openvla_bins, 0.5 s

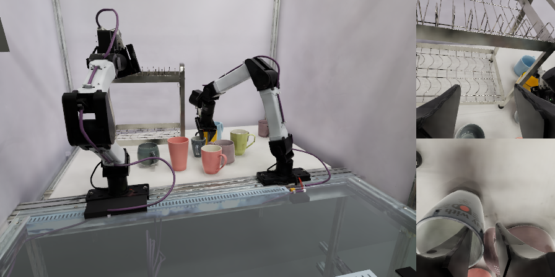R -15 12 1227, -14 78 61, 97 -3 26, 28. L -301 -261 1002, 3 -30 95, 97 -24 -11, 60. Camera 469, 0 -95 -31

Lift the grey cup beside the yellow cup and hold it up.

127 128 129 129 128 129 0 128 128 128 128 128 128 169
